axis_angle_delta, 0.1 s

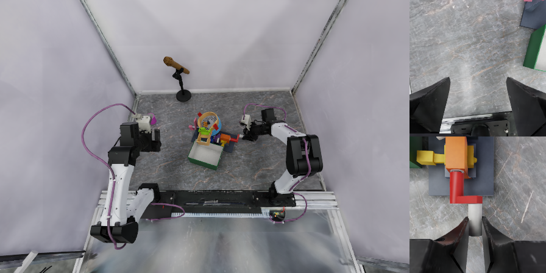R 336 -174 77, 25 73 -64, 95 -32 1, 18. L 216 293 238, 71 -7 -70, -10 -100 0, 77. Camera -173 0 971, 50 5 -87, 1 -100 -5

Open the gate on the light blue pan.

right position: -0.8 0.7 1.6; rotation: 0.87 0.21 0.45 2.2; gripper: 0.0
left position: 0.0 0.0 0.0; rotation: -0.35 0.94 0.00 0.1; gripper: 7.8
